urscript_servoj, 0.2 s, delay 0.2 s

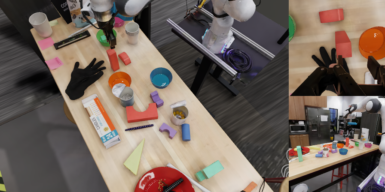R joints -7 16 -16 -93 7 109 -8, 603 -228 220, 1 2 -100, 29 96 2, 46. Camera 934 366 976, -31 -33 -89, -74 68 0
servoj([-0.1264, 0.2764, -0.2811, -1.6289, 0.1135, 1.9104, -0.1440])
rq_move(121)

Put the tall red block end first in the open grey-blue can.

servoj([-0.1334, 0.3069, -0.2814, -1.6454, 0.1003, 1.9494, -0.2265])
rq_move(62)
